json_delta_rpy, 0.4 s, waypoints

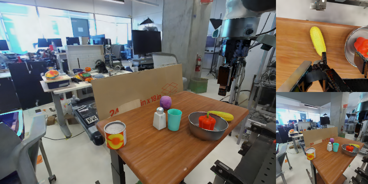R 453 -66 134, 1 -1 -100, -18 98 -1, 52. Camera 266 426 293, 77 -54 -34, -57 -82 -1

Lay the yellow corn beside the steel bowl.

{"arm": {"position": {"x": 12.1, "y": -33.2, "z": -17.7}, "rotation": {"roll": 0.7, "pitch": 0.2, "yaw": 11.3}, "grip": 0.60}}
